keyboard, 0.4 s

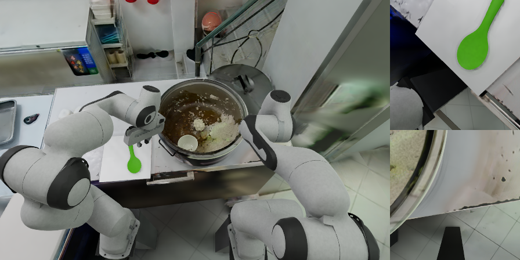R 304 901 498, 0 100 -1, 100 0 -4, 46. L -220 960 487, -23 89 -39, 64 44 63, 29. Camera 1478, 2 86 50, 100 -2 0

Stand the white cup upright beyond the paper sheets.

L> d54 r2 w14 i3 e3 l1
